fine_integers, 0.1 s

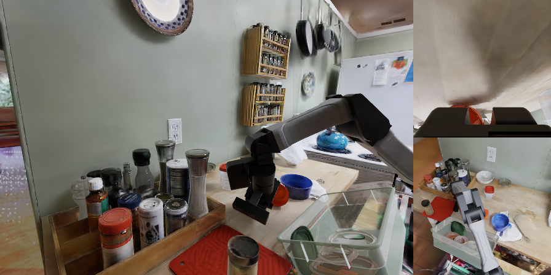R 361 224 42, 29 -51 -81, 95 26 17, 4. Camera 60 764 336, 74 -65 -19, -66 -75 1
36060,22447,4215,15936,19865,-3062,449

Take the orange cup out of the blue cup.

36033,22373,3635,15933,19881,-3216,0
